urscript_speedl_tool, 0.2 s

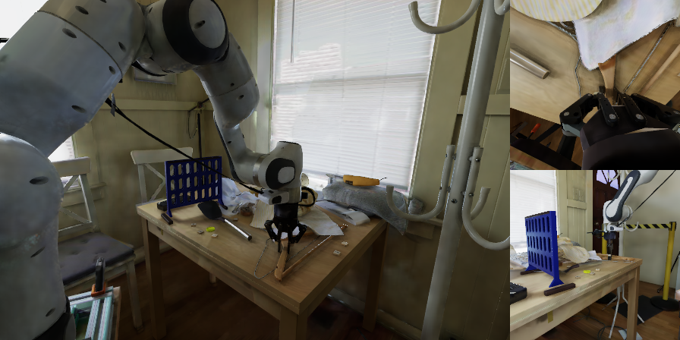R 100 430 731, -1 100 -1, 96 1 -27, 26. Camera 443, 0 23 97, 100 -1 0

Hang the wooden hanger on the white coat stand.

speedl(in_tool([0.001, -0.003, 0.000, 0.00, -0.02, 0.01]), a=5)
rq_move(254)
